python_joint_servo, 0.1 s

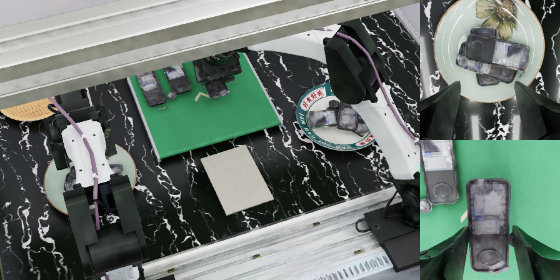R joints 37 130 112 -44 22 34, 447 -21 90, 57 -4 -82, -5 -100 2, 46. L joints -1 71 51 -36 -1 -1, 291 308 127, 55 1 -83, 1 -100 0, 64. Camera -522 323 1198, 57 -20 -80, -33 -94 0
right.servo_j([0.647, 2.274, 1.957, -0.768, 0.379, 0.591])
right.gripper.move(0.046)
left.servo_j([-0.018, 1.244, 0.891, -0.628, -0.018, -0.014])
left.gripper.move(0.064)

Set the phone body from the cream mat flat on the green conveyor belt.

right.servo_j([0.572, 2.463, 2.271, -0.847, 0.308, 0.468])
right.gripper.move(0.002)
